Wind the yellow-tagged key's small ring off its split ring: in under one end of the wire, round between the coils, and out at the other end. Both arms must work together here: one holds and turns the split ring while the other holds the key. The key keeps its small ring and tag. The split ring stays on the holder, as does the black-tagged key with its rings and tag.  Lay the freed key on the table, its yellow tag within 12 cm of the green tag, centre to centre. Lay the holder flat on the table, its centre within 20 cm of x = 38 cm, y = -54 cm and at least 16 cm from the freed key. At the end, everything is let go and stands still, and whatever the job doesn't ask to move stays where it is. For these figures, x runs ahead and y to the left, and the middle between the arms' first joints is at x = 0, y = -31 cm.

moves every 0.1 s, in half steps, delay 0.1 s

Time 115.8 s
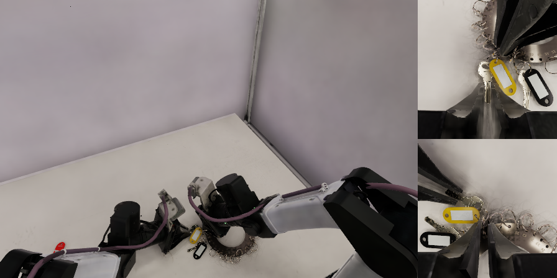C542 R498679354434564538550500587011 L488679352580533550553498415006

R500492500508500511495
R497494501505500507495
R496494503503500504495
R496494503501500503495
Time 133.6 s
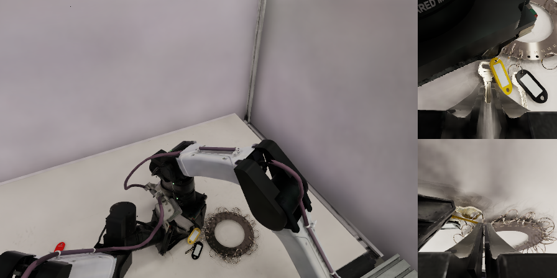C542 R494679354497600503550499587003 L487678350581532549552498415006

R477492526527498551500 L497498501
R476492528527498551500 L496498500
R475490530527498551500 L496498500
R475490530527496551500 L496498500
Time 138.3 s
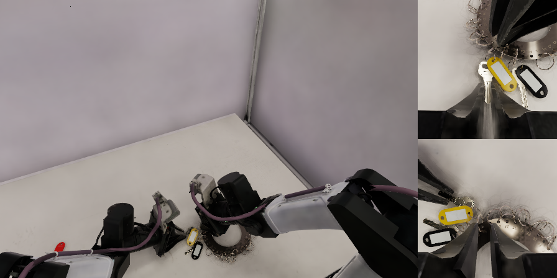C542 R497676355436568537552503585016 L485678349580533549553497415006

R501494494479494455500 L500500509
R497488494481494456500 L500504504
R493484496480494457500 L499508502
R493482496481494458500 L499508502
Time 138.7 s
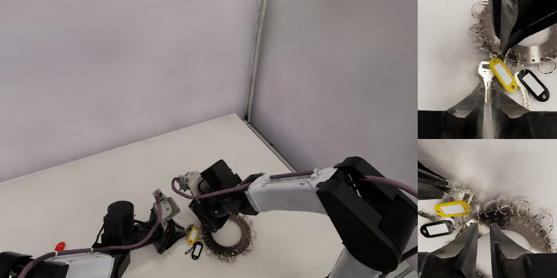C542 R498677355452583528553503585016 L486677351580532550553498415006

R494482494480492460500 L500508500
R497484494480492460500 L500508500
R497482494479492459500 L500508500
R495482493479492459500 L501508498
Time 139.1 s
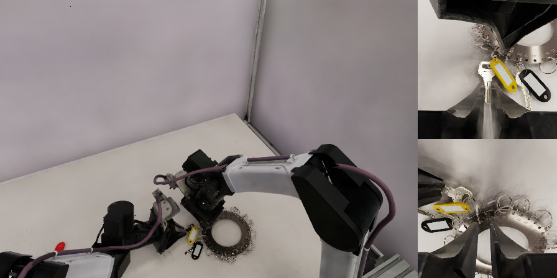C542 R498678355472595515553502585016 L485677351580532551554499416006

R496482491479492459500 L501508498
R498482487477492458500 L501506498
R500484487478492457500 L501506498
R503484486478494457500
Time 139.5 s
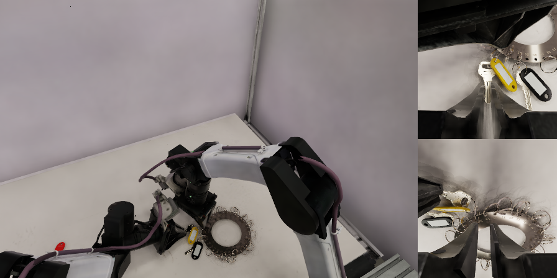C542 R497678356492600504552501585016 L485678351580533550554498416006

R501486485477494458500
R500486487477494458500
R497488489483496468500
R494490490487496477500
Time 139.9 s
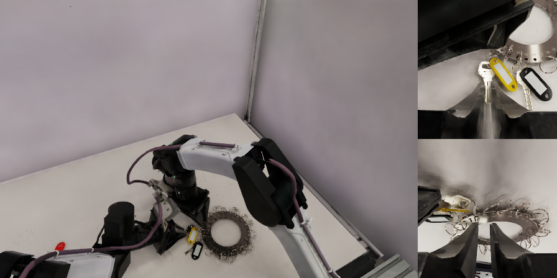C542 R496678357510599493551501586016 L485678351580533550554498416006

R491492491492498485500
R489494494496498491500
R488494493
R488494493
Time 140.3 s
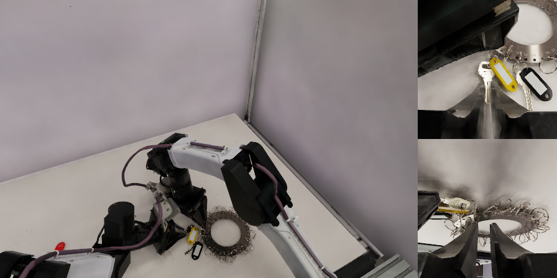C542 R496678357517598489551501586016 L485678351580533550554498416006

R487494495
R486492497
R484494496
R486494497
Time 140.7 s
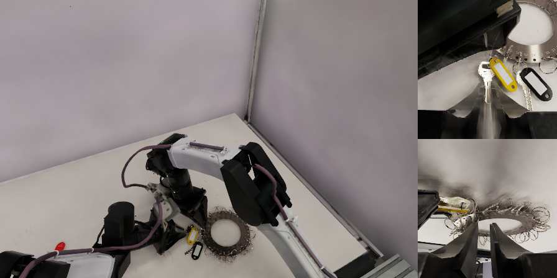C542 R496678356517598489551501586016 L485678351580533550554498416006

R490494497
R496494498
R499494502
R501494503
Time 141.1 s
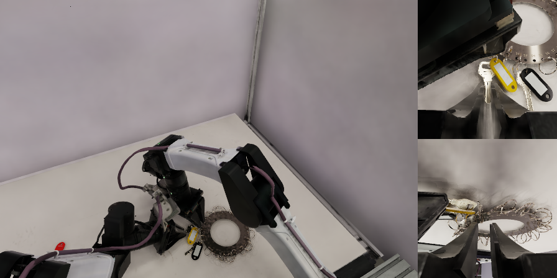C542 R494678356517598490550500587016 L485678351580533550554498416006

R501496503
R503498499
R503498499
hold
hold
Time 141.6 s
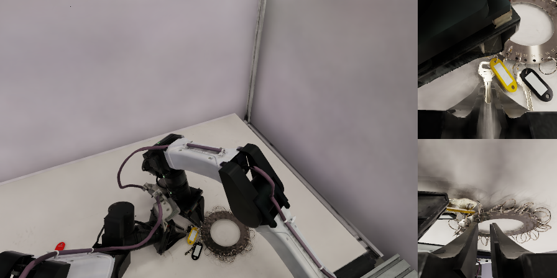C542 R494678356517598490550500587016 L485678351580533550554498416006

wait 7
R496500500
R491500500
R488500501
R489504499
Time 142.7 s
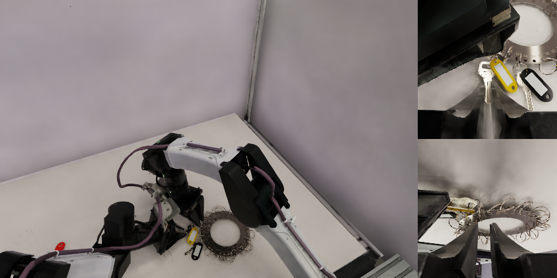C542 R493677357516598491550500587016 L485678351580533550554498416006

R495512497
R498514495
R499516493
R498516495
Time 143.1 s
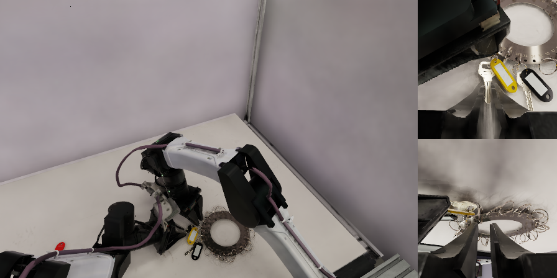C542 R493677357516598491550500586016 L485678351580533550554498416006

R498518495
R498520495
R498520495
R498522495
R498522495
R498520495
R498520495
R498520495
R501518494
R500514496
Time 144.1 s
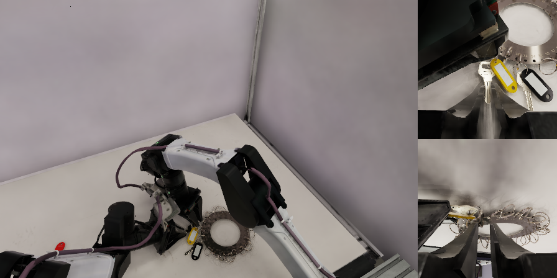C542 R493679356517598490550500587016 L485678351580533550554498416006

R501506498
hold
hold
hold
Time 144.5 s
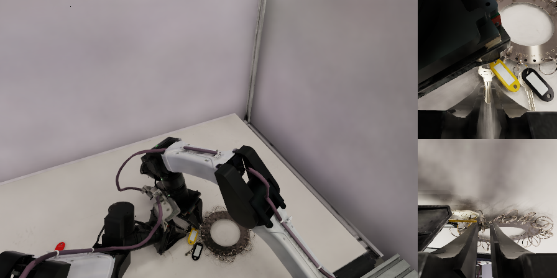C542 R493680356517598490550500587016 L485678351580533550554498416006

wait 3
R498498499
R498498499500500500494
R498498499502500501494
R498498499500500500492
R500498500500500500494
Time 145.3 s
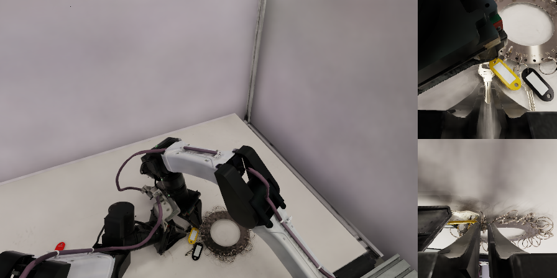C542 R493681356517598490550500586008 L485678351580533550554498416006

R498496499500500500495
R500496500500500500495
R500496500500500500495
R500496500500500500495
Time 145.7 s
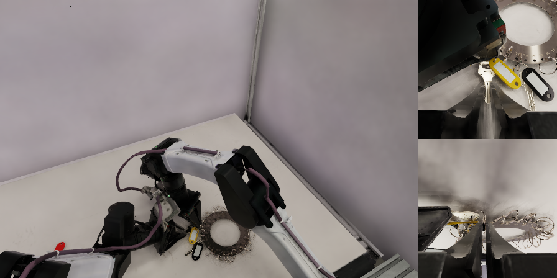C542 R493681356517598490550500586006 L485678351580533550554498416006

R500496500500500500504
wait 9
R490500506508500511500
R482502513514500521500 L498498499
R481500515521500534500
R479496518527500544500 L499498497
R479494518529500552500 L497498496
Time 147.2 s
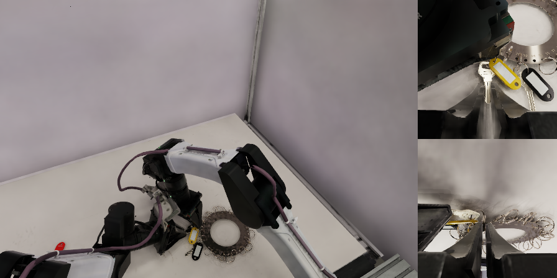C542 R494680355510599495550499586006 L485678351580533550554498416006

R474490523530498554500 L497498496
R472488523532498555500 L497498496
R472488528531498557500 L497498496
R473488529533498558500 L497496496
